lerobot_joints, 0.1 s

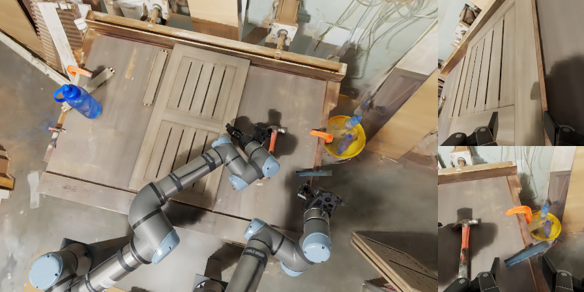R joints -108 -92 -124 -10 97 -7, 531 -578 254, 70 -10 -71, -15 -99 -1, 56. L joints -131 -164 -30 -74 147 -26, 736 -217 55, 56 62 -55, 2 -67 -74, 59. Camera 339 -254 1336, 23 6 -97, 25 -97 0
{"right_j1.pos": -107.8, "right_j2.pos": -91.5, "right_j3.pos": -123.7, "right_j4.pos": -10.2, "right_j5.pos": 96.7, "right_j6.pos": -6.5, "right_grip.pos": 64, "left_j1.pos": -130.9, "left_j2.pos": -164.0, "left_j3.pos": -30.2, "left_j4.pos": -73.9, "left_j5.pos": 146.8, "left_j6.pos": -25.6, "left_grip.pos": 67}

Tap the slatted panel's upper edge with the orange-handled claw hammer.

{"right_j1.pos": -107.8, "right_j2.pos": -91.5, "right_j3.pos": -123.7, "right_j4.pos": -10.2, "right_j5.pos": 96.7, "right_j6.pos": -6.5, "right_grip.pos": 64, "left_j1.pos": -131.8, "left_j2.pos": -161.3, "left_j3.pos": -31.5, "left_j4.pos": -76.9, "left_j5.pos": 146.7, "left_j6.pos": -27.1, "left_grip.pos": 67}
